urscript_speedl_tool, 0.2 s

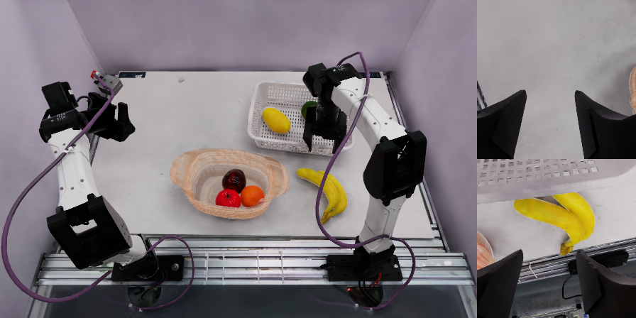R 230 771 512, 13 99 5, 97 -12 -22, 61. L -338 694 545, 34 59 73, 91 0 -42, 59. Camera 933, -2 85 52, 100 2 0

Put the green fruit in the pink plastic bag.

speedl(in_tool([0.138, -0.027, -0.022, 0.16, 0.19, -0.44]), a=5) # right
rq_move(39) # right
speedl(in_tool([0.000, 0.000, 0.000, 0.00, 0.00, 0.00]), a=5) # left
rq_move(76) # left
